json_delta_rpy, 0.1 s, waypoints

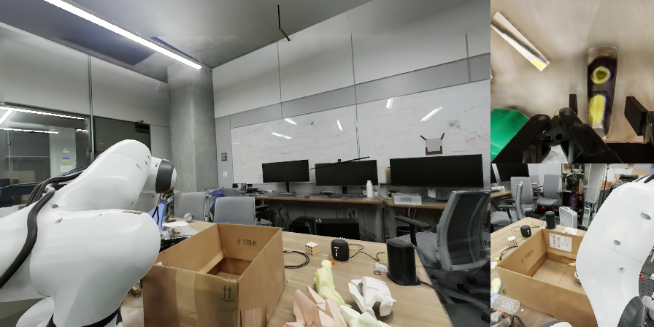R 377 598 19, 3 25 -97, -99 12 0, 50. Camera -91 -386 538, 82 57 3, 57 -82 -6

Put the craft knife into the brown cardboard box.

{"arm": {"position": {"x": 0.2, "y": 0.2, "z": 0.1}, "rotation": {"roll": 0.2, "pitch": 0.1, "yaw": -0.4}, "grip": 0.11}}
